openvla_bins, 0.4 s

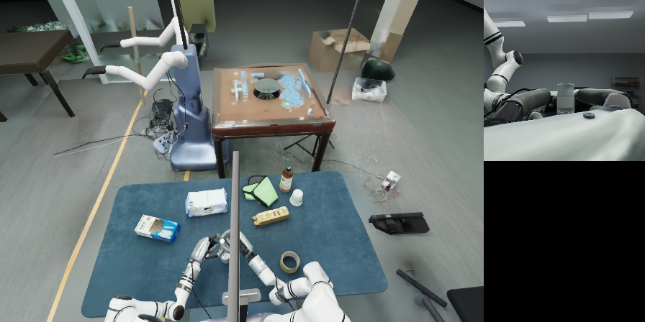R -84 363 1064, -86 -19 -47, -17 -75 63, 31, tips -3 99 123, -12 128 143, -19 82 91, -37 86 78, -52 84 64. L -83 389 1097, 95 1 30, -20 -74 65, 19, tips -30 95 113, -26 114 152, -7 82 92, 3 93 75, 22 92 73. Camera 1246, -2 -66 -75

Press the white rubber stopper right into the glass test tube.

154 120 125 128 128 128 110 128 126 130 128 130 129 128 128 128 128 128 128 128 128 128 125 129 128 128 136 121 0 128 128 128 128 128 128 128 128 128 128 128 128 128 128 128
